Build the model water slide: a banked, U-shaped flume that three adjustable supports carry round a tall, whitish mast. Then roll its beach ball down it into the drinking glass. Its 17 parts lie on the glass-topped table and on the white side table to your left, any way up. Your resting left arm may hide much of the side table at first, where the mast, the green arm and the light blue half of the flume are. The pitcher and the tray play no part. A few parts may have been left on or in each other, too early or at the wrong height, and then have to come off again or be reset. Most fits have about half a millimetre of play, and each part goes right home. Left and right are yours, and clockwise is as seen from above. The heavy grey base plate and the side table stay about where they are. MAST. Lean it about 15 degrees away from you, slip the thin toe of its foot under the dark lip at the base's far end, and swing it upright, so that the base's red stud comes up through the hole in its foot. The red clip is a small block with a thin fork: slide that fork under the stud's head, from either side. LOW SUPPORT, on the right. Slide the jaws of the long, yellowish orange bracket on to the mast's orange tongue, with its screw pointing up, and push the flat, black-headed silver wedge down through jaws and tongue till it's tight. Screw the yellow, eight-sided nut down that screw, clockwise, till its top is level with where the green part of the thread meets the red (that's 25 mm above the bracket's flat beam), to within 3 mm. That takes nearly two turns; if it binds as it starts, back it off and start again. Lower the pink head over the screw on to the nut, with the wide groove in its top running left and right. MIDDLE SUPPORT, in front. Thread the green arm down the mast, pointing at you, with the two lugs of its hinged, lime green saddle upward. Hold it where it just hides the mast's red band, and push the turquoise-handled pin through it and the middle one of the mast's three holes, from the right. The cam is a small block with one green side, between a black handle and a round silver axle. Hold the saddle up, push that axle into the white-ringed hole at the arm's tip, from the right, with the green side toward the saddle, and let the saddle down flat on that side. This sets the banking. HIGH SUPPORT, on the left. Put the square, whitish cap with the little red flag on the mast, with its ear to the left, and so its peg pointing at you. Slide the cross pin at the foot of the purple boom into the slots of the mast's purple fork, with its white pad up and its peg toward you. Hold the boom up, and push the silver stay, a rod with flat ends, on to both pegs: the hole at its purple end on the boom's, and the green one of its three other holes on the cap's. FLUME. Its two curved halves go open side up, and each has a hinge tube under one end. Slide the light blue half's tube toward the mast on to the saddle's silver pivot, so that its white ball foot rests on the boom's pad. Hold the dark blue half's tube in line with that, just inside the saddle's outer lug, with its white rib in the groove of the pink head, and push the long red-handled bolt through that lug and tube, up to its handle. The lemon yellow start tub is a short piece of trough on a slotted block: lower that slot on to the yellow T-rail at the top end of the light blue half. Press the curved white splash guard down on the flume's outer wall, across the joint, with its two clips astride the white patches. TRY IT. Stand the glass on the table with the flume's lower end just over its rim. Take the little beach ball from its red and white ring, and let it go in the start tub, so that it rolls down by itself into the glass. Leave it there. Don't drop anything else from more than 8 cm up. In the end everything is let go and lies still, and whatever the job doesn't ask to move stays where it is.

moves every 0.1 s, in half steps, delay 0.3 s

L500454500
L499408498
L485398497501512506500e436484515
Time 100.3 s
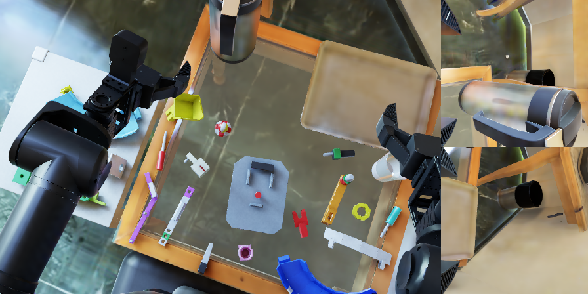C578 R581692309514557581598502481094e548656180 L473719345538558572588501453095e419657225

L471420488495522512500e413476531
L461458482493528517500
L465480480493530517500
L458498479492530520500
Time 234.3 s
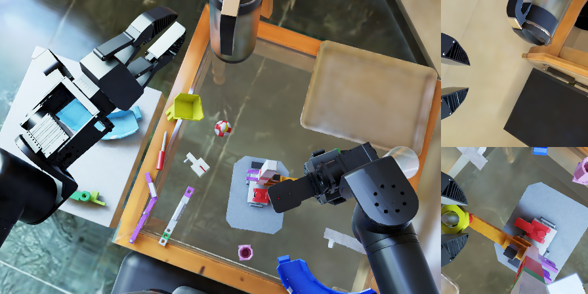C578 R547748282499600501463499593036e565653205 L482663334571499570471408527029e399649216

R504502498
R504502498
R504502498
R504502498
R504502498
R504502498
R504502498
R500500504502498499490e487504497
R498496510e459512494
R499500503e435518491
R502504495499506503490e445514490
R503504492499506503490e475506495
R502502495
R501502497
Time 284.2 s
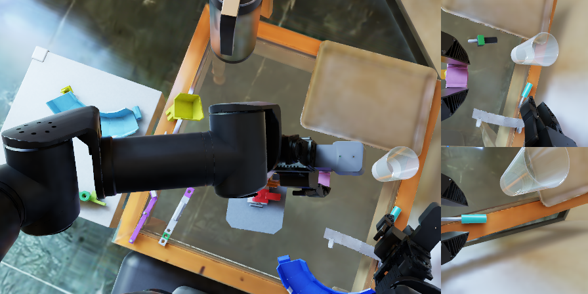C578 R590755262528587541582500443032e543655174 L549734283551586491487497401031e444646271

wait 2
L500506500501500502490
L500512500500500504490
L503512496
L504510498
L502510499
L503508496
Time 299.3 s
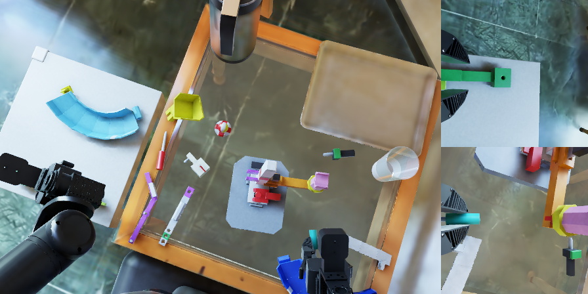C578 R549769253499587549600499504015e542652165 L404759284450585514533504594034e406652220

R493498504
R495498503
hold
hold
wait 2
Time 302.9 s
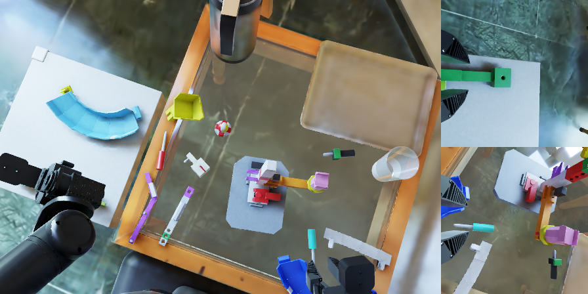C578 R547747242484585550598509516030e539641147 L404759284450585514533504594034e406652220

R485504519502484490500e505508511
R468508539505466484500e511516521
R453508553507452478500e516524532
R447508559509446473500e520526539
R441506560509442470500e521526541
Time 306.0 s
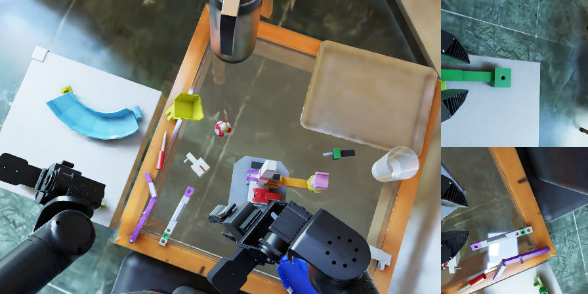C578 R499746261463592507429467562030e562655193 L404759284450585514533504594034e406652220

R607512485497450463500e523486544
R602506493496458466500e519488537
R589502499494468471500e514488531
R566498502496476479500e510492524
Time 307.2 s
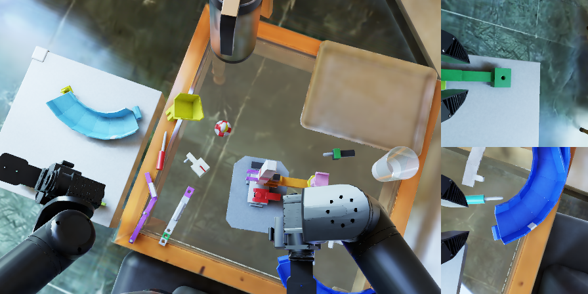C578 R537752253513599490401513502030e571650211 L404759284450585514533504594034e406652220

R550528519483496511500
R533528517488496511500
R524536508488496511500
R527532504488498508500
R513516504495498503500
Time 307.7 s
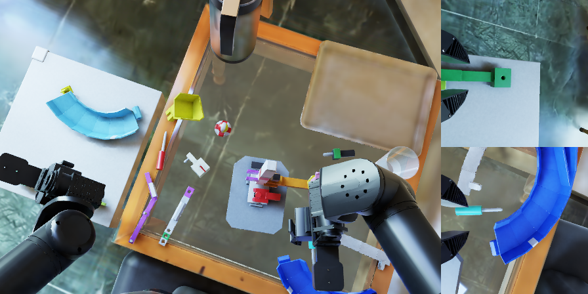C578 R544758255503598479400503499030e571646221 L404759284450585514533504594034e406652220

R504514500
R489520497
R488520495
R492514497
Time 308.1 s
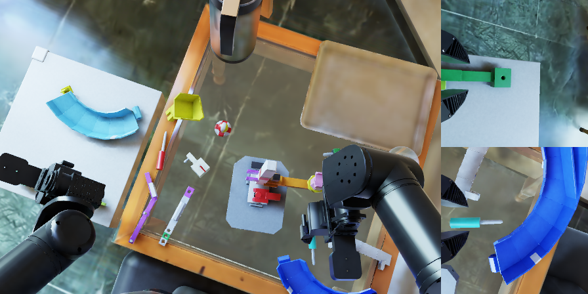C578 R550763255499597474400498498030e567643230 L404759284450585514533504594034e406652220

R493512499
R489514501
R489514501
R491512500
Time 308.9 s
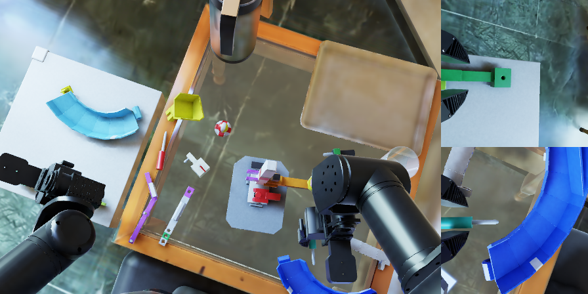C578 R549770253499597474400498498030e561644233 L404759284450585514533504594034e406652220

R488500504500498500487
R488500504500498500487
R491500500501500502487
R494500501e504498500
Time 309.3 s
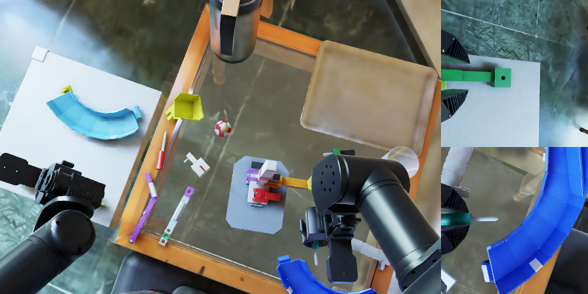C578 R550770253499596473400498498014e560644234 L404759284450585514533504594034e406652220

R504500498
R515500499
R508500498
R504500498
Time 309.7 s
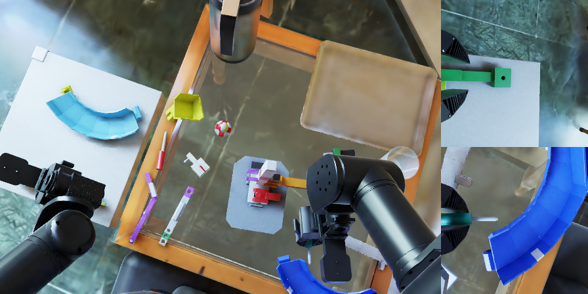C578 R547770254498596474400497497015e559644234 L404759284450585514533504594034e406652220

hold
hold
hold
hold
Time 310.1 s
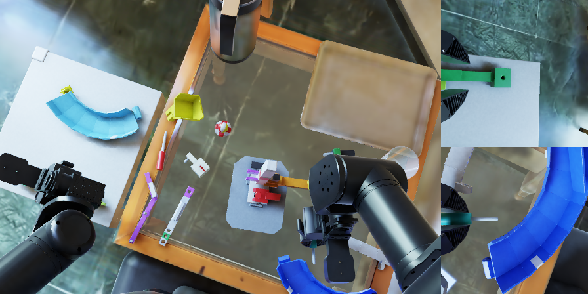C578 R548770253499596474400498497015e560644234 L404759284450585514533504594034e406652220

R500470500
R500440500
R502414504
R491398505
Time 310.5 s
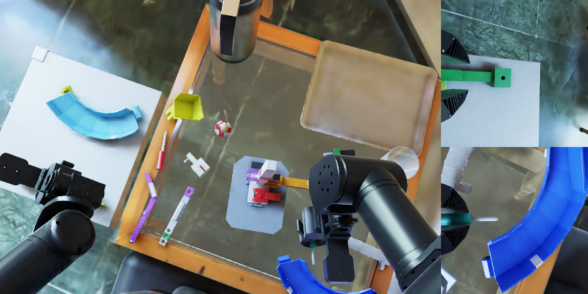C578 R548769253499596474400498497015e562644232 L404759284450585514533504594034e406652220

R495438507
R497484504
hold
hold
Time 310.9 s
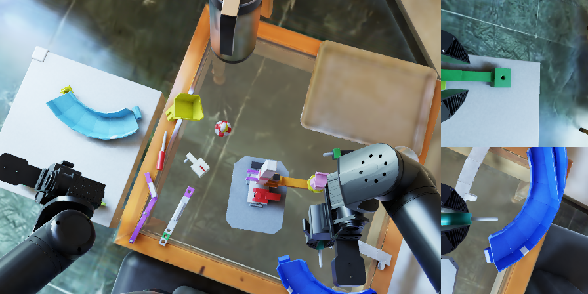C578 R549752253499596473400499497015e575643224 L404759284450585514533504594034e406652220

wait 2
R495500503502500499490e498504496
R476502515508504498490e492512484
R452500529516510496490e482522469
R432492537522516495490e474532453
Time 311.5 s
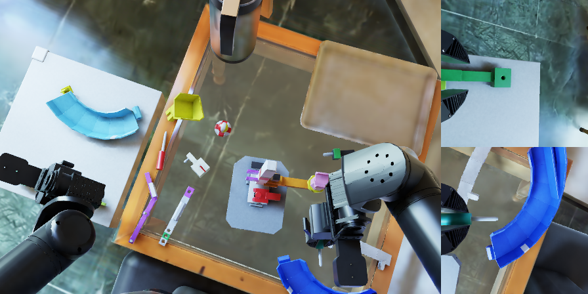C578 R548751253499597474400498497015e576643222 L404759284450585514533504594034e406652220

R427480542526524493490e467536440
R445466537524532490490e464534431
R469454527520540485490e462532427
R493448513514546484490e462526425
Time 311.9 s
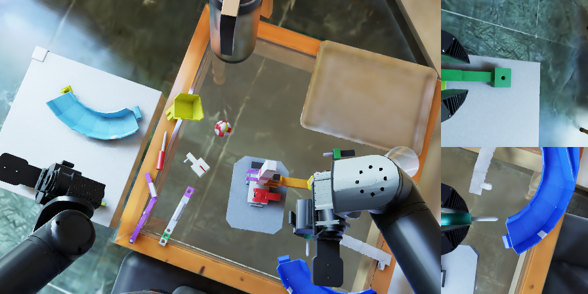C578 R541750260503599486400504507015e573647215 L404759284450585514533504594034e406652220

R511446495511546486490e464520426
R521452480504542487490e470514432
R524462476501534488490e474508450
R511476486500522496490e483504471
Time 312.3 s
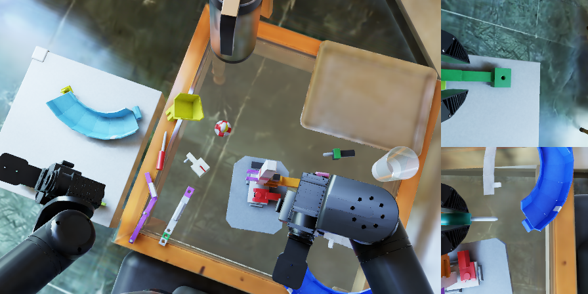C578 R540741264515599496408515537015e566653201 L404759284450585514533504594034e406652220

R497490495500510500490e492502488
R492496502
R490498503
R490498503
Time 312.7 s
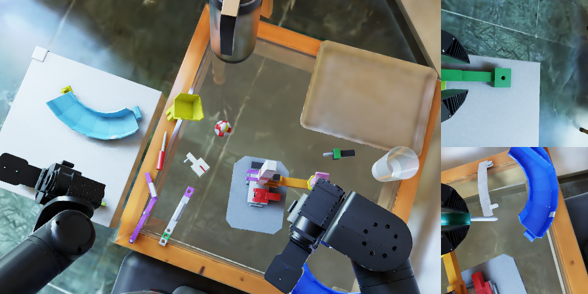C578 R545735260522597493419522555015e562655192 L404759284450585514533504594034e406652220

R490498503
R490498503
R492498502
R496500502
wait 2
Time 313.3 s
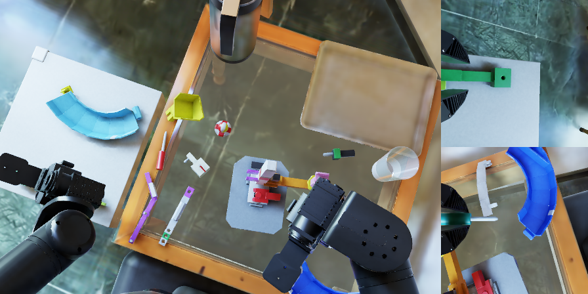C578 R545734260521598493419521555015e562655192 L404759284450585514533504594034e406652220

R497500504501504502490e500500500
R493498513504516507490e497500499
R490498523506532515490e494502501
R491496534506546520490e492502502
R495494543506556524490e490502503
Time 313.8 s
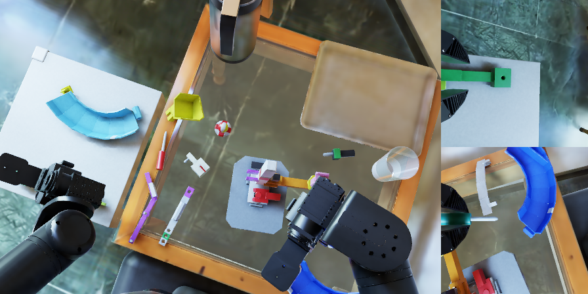C578 R544734260519598493421520558015e562655192 L404759284450585514533504594034e406652220

R500492547507564526490e488502504
R510492549504568525490e487502502
R514494545502568526490e487502502
R522496543501568524490e489502501
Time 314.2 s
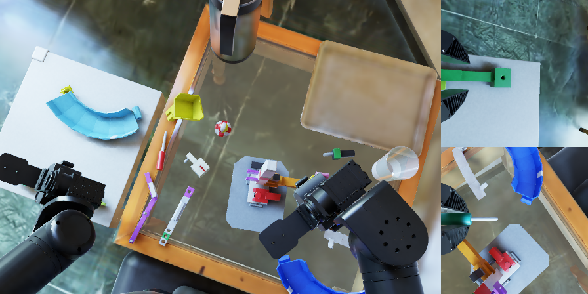C578 R541733268501600494444506583015e560655192 L404759284450585514533504594034e406652220

R528498533500562522490e491502500
R525500523498552519490e490502498
R523502513497538513490e493502499
R513502507499522507490e495500498
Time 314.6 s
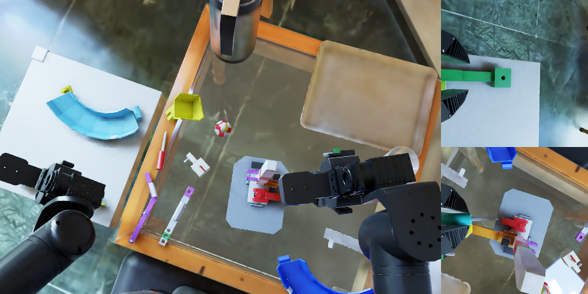C578 R544731278480598500491498600015e558656193 L404759284450585514533504594034e406652220

R505502502499510503490e499500498
hold
hold
hold
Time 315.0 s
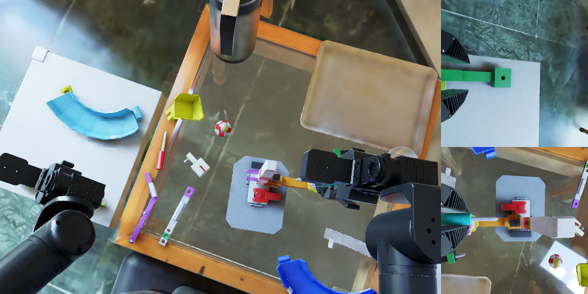C578 R547731281473596505514499599015e556656193 L404759284450585514533504594034e406652220

hold
L496524500
L494542501
L491542500502500499500
L495524503
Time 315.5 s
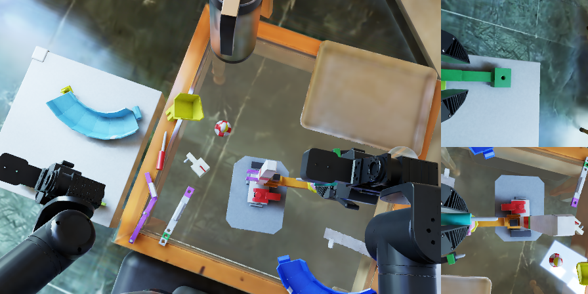C578 R547731281473596505515499599015e556656193 L403760284450585514533504594034e407653220

L489518501
L489520505
L487518505
L490512503
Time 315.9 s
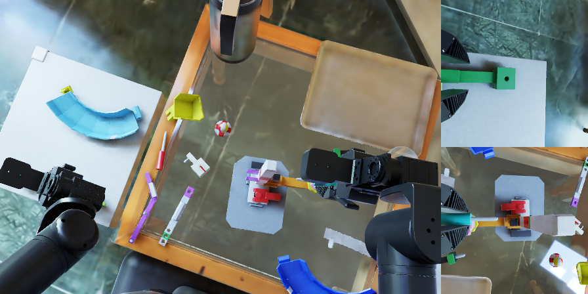C578 R547731281473596505515499599015e556656193 L402767284451586515533502594034e410654222

L493510504
L493512504e501502520
L493512504e499502521
L490510507
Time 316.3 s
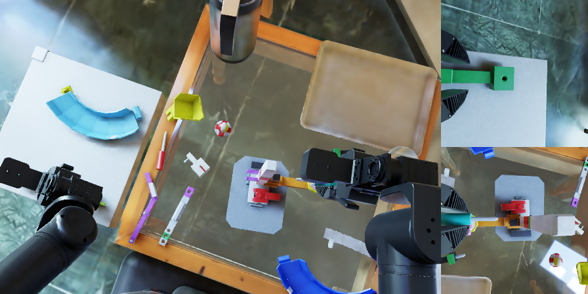C578 R547731281473596505515499599015e556656193 L400770284451586515533502594034e412655224

L493508504
L496504502499500503466
L500502500500500500466
L503500501500500500476
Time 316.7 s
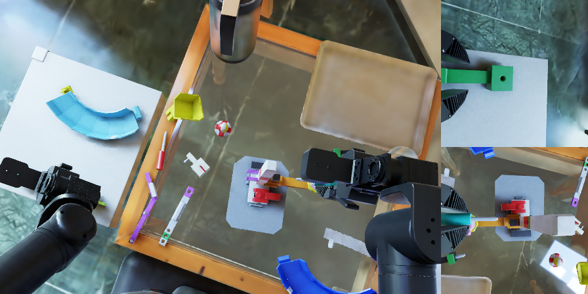C578 R547731281473596505515499599015e556656193 L399772285450586515533502594034e412655227

L500500500500500500482
L500500500500500500482
L501500502500500500482
hold
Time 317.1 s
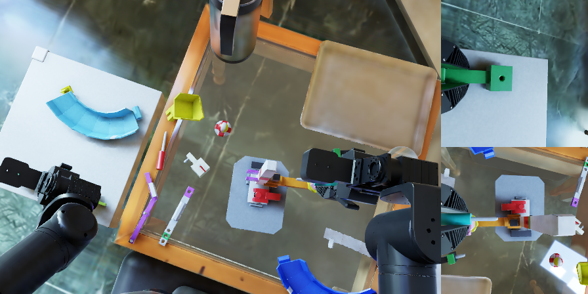C578 R547731281473596505515499599015e556656193 L399772285450585515533503594018e412655227

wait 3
L500470500
L500440500
L527434500508510489490
L558440495514516479490
L572444488514520475490
L576446490516522474490
L579448488515522472490
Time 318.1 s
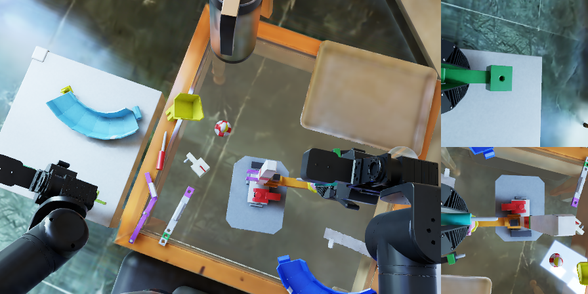C578 R547731281473596505515499599015e556656193 L403762285455587519536498593018e403651221

L580448486515520472490
L579446488516520474490
L580448486515522472490
L579448487515522472490
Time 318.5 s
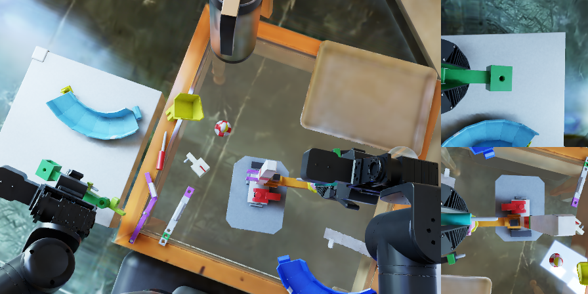C578 R547731281473596505515499599015e556656193 L419751284477591535548479585018e394644212

L577448487516520474490
L579450487515520472490
L579450487513522473490
L571456488513520477490
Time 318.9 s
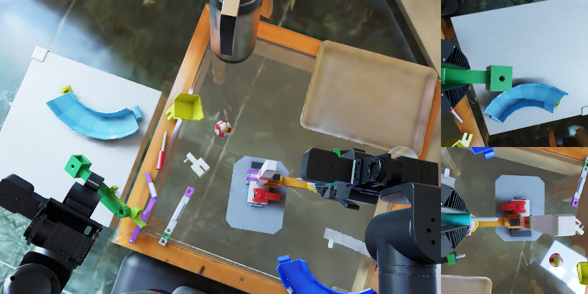C578 R547731281473596505515499599015e556656193 L436740282502588548554459574018e387637207

L565462491513516477490
L549472490509512482490
L550472492510514484490
L561468491512516480490
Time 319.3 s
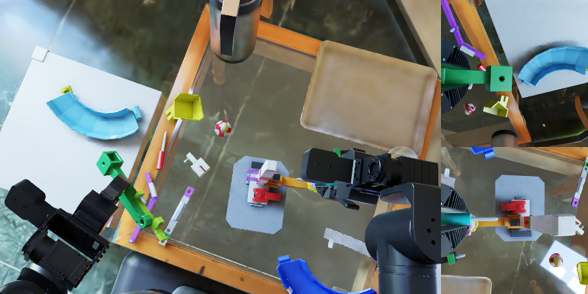C578 R547731281473596505515499599015e556656193 L452730281525580555554441560018e383633205

L550474492510514484490
L548476493510514484490
L560470494514516479490
L548478493510514484490
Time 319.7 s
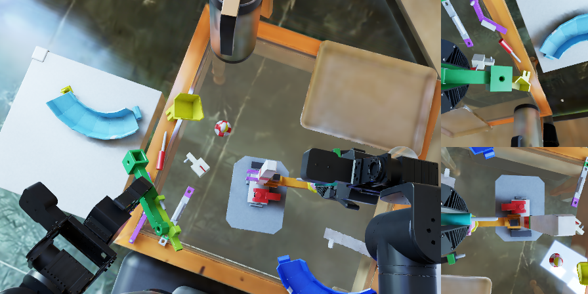C578 R547731281473596505515499599015e556656193 L464724279541571558551430550018e382632206

L548480493510514484490
L559474497512516480490
L547482496510512484490
L550480497510512484490
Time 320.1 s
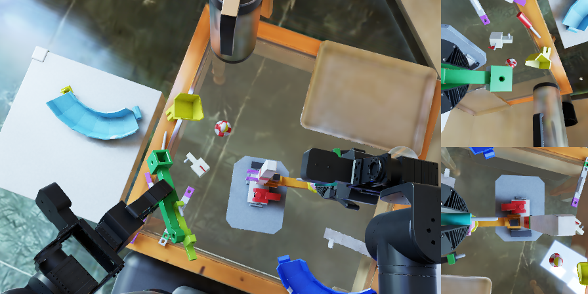C578 R547731281473596505515499599015e556656193 L474719278556560558545420539018e382632207

L562476493511516478490
L549478495511514483490
L547482496510512484490
L562474493512516480490
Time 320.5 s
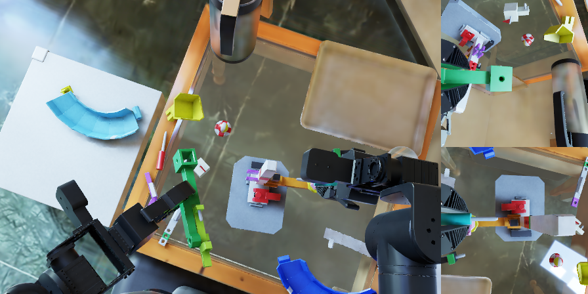C578 R547731281473596505515499599015e556656193 L486714276569546556537411528018e383635209

L550480497510514484490
L548480498511512483490
L559476497514514479490
L551480494510514484490
